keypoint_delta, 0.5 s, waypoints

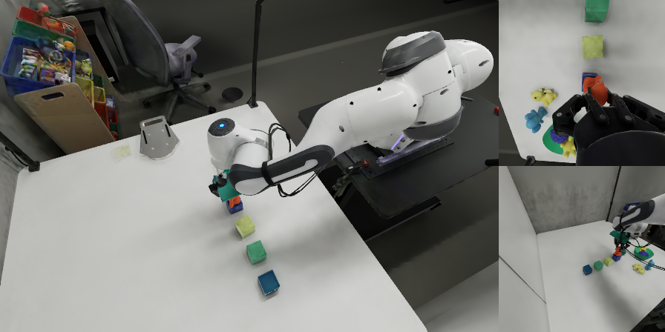R -70 778 438, 1 100 -1, -90 0 -43, 35. Camera 894, 0 81 59, 100 0 0

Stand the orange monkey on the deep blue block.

R509506500462500485524499516
